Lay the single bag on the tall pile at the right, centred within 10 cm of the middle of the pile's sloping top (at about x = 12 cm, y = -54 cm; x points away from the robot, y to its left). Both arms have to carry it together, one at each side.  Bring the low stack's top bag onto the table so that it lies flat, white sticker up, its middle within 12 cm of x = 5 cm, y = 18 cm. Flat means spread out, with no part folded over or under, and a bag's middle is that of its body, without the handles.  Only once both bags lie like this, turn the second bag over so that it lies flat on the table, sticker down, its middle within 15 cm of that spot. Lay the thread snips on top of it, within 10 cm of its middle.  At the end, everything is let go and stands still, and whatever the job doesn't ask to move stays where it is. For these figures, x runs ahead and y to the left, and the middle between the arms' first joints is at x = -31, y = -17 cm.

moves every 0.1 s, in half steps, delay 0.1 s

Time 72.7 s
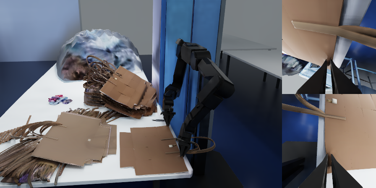C520 R547713665497578438401488490009e563676772 L558714569477591465595528510009e598600568

R522522502505500492492 L516516502
R522520502503498494492 L515516506
R522520504503500494492 L515514506
R520520504505500494492e521506496 L515514506
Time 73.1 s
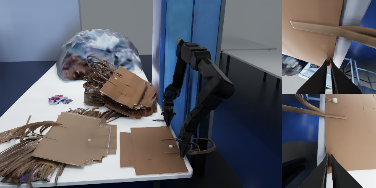C520 R548714665497578438401489490009e563677772 L558715569477591465596528510009e598601568

R520518502505498494492 L514512503
R516516502 L506506501
R504506500
R502500498
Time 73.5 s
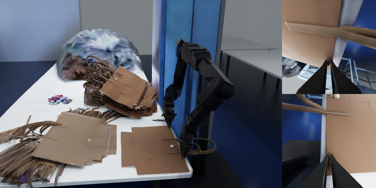C520 R550717666500580439401491489009e565677772 L560716569479591465596526510009e598602568

hold
R504500498500500500522 L500500498498500500523
R502500496500500500522 L500500498500500500523
R502500496500500500517 L500500500500500500518
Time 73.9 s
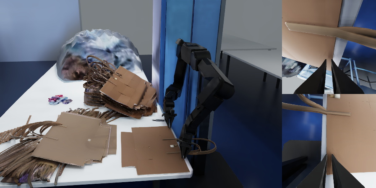C520 R551717666500580439401492489027e565677772 L560717570479592466596526510028e598602568

R494498497 L501498494
R494500501
R494500501
R494500501
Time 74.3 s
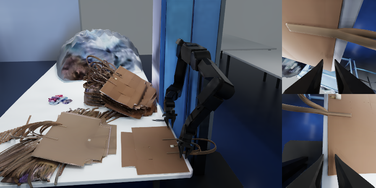C520 R551717666500579439401492488029e565677771 L560717570479592466596526510030e598602568

R496500502
hold
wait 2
R498490502 L498492502502498500500
R496478502 L494484503504496500500
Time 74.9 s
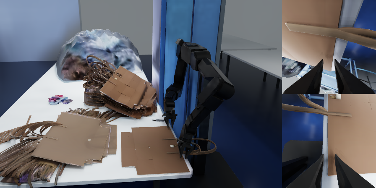C520 R551717667500581441401492489029e565677771 L560717570479592466596526511030e598601568

R488452499498502502500 L487470513506492503506
R481428494496502502500 L482456516507490507506
R453412491493510507500 L474446539513486509507
R425406490495516514500 L476448560517482510504
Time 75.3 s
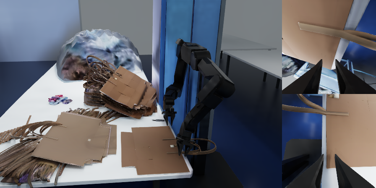C520 R545708668496583444401490494029e563677770 L557710573479593469593529524037e598598568

R400406492496522516500 L474460596521482512500
R384406492496526516500 L478468616523478510500
R380410496498528516500 L482482639527478511500
R382412498500530516500 L480490651527478513500
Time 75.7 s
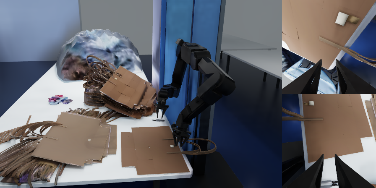C520 R525695669479583448402481510029e557675766 L553703588477594473585533541038e598599568

R385414500500528518500 L486500669531476511500
R385416502500526518500 L486498671531476511500
R388426516504524521500 L483494663531476511500
R389432523504522523500 L483492663531476513500
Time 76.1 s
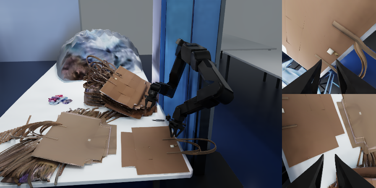C520 R502680671459580457409468528029e547671761 L549704616473595483571532562038e600616572

R396446533506520523500 L485492659529476513500e522634557
R397450540508518523500e438464516 L485492661531476511500e523642573
R399452544508518523500e437460522 L484492657531474511500
R392452553511518525500 L480488653529474513500
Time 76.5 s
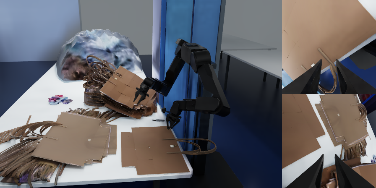C520 R480667677439572467422451539029e535664761 L544703648465593493551525582038e603645589

R398462554514518520500 L488490656529474511504
R400462552512518517500 L494494658529476511500
R406460551509514511500 L498502653529478507500
R414466555510514505500 L497508642526478505500
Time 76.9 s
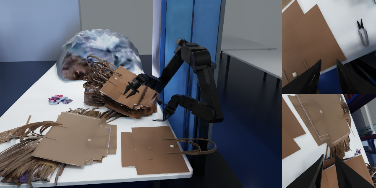C520 R462659685428567479432440543029e525657763 L540701675456590501531514594041e606666613

R418468554508514503500 L495516624521478506500e528566640
R422470550506512501500 L498522620522480504500e532550634
R424470550506510499500 L503526589514482499500
R422468554506512497500 L495524566510488501500
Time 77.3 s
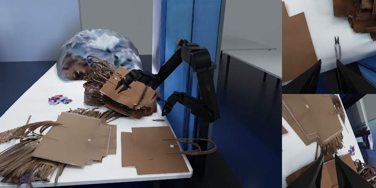C520 R447653693427567487435438545029e518649765 L538704696451587506517502599041e609676634

R428470551506512499500 L498518542506494503500
R437474546506510499500 L507518529504496498500
R465490530504506498500 L506508519
R484498520e498498504 L505502513
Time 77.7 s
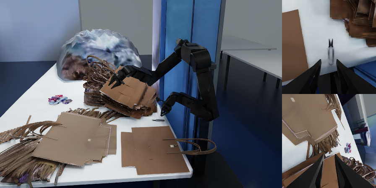C520 R438648699427568492437437546029e513644765 L537706699451587506513501599041e610678640

R497502510 L503500506
R497502506 L503500506
R502506504 L503500506
R502506504 L503498506
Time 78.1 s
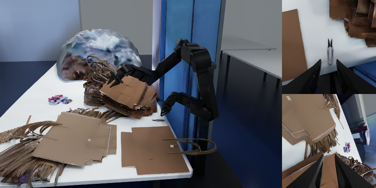C520 R437648700427568493437437546029e513643766 L537706700451587506513501599041e610678641

R502506500 L503498506
R502504500 L503500506
L501498506
L502498504
hold
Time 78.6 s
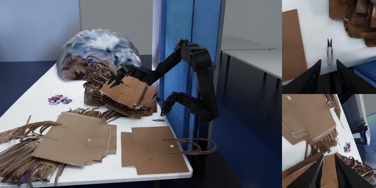C520 R437648700427568493437437546029e513643766 L537706700451587506513500599041e610678641

hold
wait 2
L494516503
L487532507500498502500
L481546504
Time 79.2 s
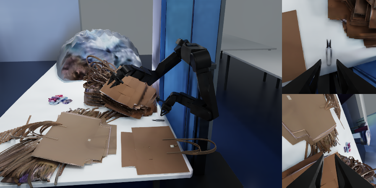C520 R437648700427568493437437546029e513643766 L537709702450586507513499599041e610678642

L476548501
L472538495
L469526491
L467514489498496504500
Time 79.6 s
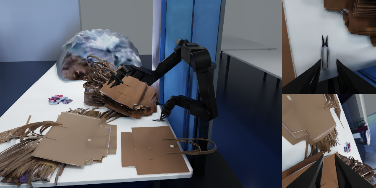C520 R437648700427568493437437546029e513643766 L536717704451587507513499599041e609679644

L471512489
L477508490
L477504488
L477500490
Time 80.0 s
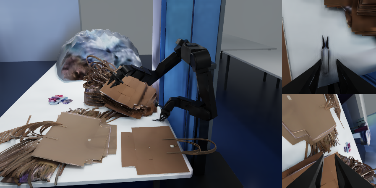C520 R437648700427568493437437546029e513643766 L536719704451587507513500599041e608679644

L477498490
L477496490
L477496490
L477496490
L483496490
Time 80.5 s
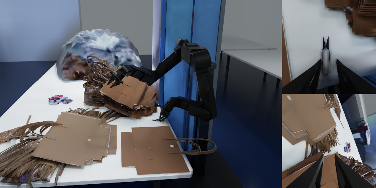C520 R437648700427568493437437546029e513643766 L534719703450587506512500599041e608679644

L494498495
hold
L498500498500498500460
L498500498500498500460
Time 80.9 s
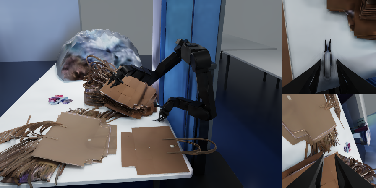C520 R437648700427568493437437546029e513643766 L533719702450587506512500599026e607679644

L498500500500500500475
L500500502500500500487
L500500500500500500487
L500500500500500500487
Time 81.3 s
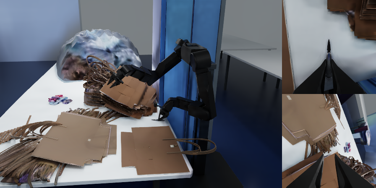C520 R437648700427568493437437546029e513643766 L533719702450587506512500599014e607679644

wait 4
L498492498
L499486494
L494468483
L493454473
L481442450501500506490
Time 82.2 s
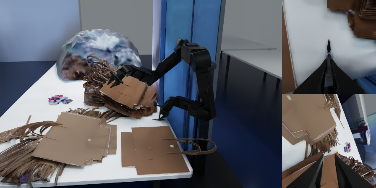C520 R437648700427568493437437546029e513643766 L533714701452588507512499599014e606678640

L478444423
L473458395497500506490
L470468386499502506490
L468478368495500506490
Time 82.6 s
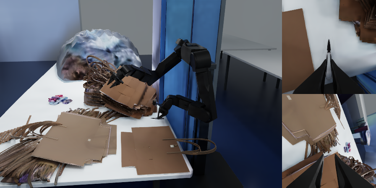C520 R437648700427568493437437546029e513643766 L530709686453588508513498599014e605674628

L466480360495500506490
L466480362495500506490
L466480360493500505490e514440407
L466482362496502504490e515436413
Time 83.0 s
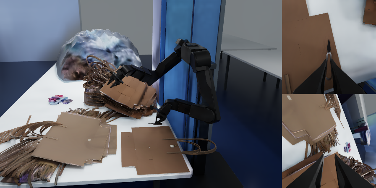C520 R437648700427568493437437546029e513643766 L522707658452587510515497599014e606663606

L470486360
L475494353492500501490
L477500353492500499490
L476506361492498499490
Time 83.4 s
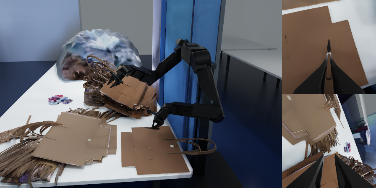C520 R437648700427568493437437546029e513643766 L517705636451586511517496599014e607652594

L475510371492498499490
L481522391492498499490
L486532402492496499490
L493540429
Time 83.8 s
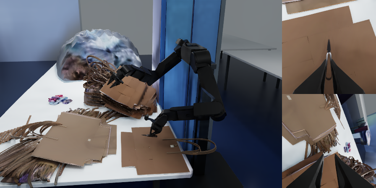C520 R437648700427568493437437546029e513643766 L513710615450586510516499599014e606644586

L496542443
L498534462
L502528476
L503518490
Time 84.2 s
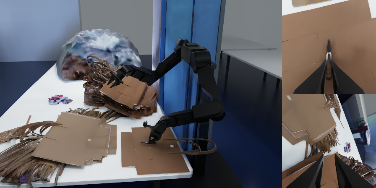C520 R437648700427568493437437546029e513643766 L511715608450586507515500599014e605644586

L502512496
L502508500
L504506504
L506506505
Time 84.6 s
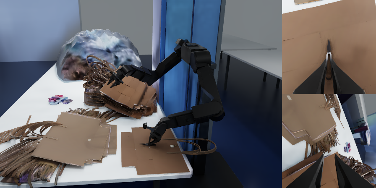C520 R437648700427568493437437546029e513643766 L511716607450586507514501599014e605644586

L505504507
L505506507
L505506507
L504504504
hold
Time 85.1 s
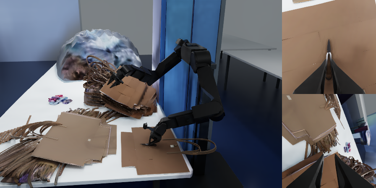C520 R437648700427568493437437546029e513643766 L512716608450586507515500599014e604644586

L502500502500502500525
L500500500500502500525
L500500498500500500521
hold
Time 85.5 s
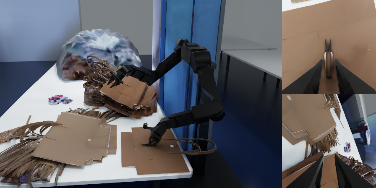C520 R437648700427568493437437546029e513643766 L512716608450586508515500599038e604644586

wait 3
L500490498
L500480500
L500456500
L502436500
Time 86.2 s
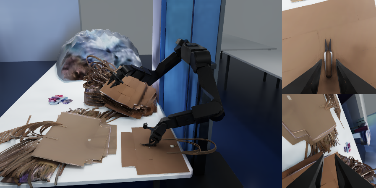C520 R437648700427568493437437546029e513643766 L512713609451587508516499599038e605641584

L506410481
L519404470
L533402455
L536398447
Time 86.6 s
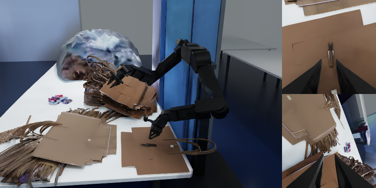C520 R437648700427568493437437546029e513643766 L514697603450586509515499599038e609631579

L536408445
L531418451
L525444470e526440487
L518462480e521462494
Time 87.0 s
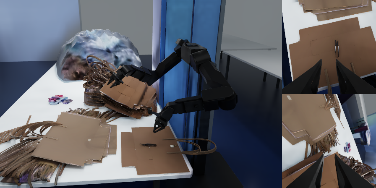C520 R437648700427568493437437546029e513643766 L519680591450586507515501599038e615615573

L509480495
L510498505
L507498507
L505498507
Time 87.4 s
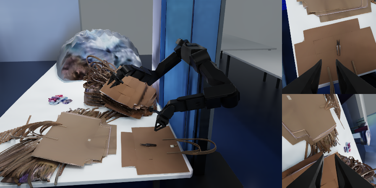C520 R437648700427568493437437546029e513643766 L520680591449586507514500599038e616612572

L505498507
L506498505
L504498502
hold
hold
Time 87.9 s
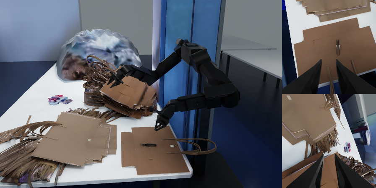C520 R437648700427568493437437546029e513643766 L520679591450586507515500599038e616612572

hold
hold
hold
hold
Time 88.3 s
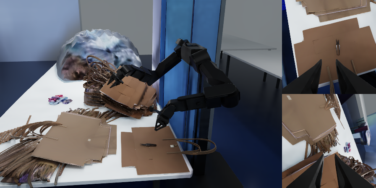C520 R437648700427568493437437546029e513643766 L520679592450586507515500599038e616612572

hold
hold
hold
hold
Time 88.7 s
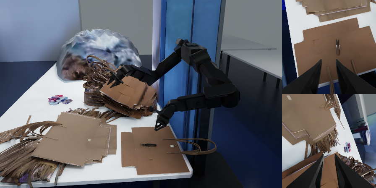C520 R437648700427568493437437546029e513643766 L520679592450586507515500599038e616612572

hold
hold
hold
hold
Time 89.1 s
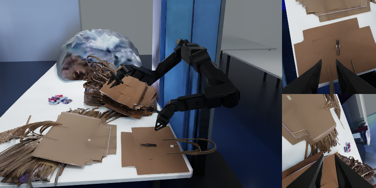C520 R437648700427568493437437546029e513643766 L520679592450586507515500599038e616612572

done
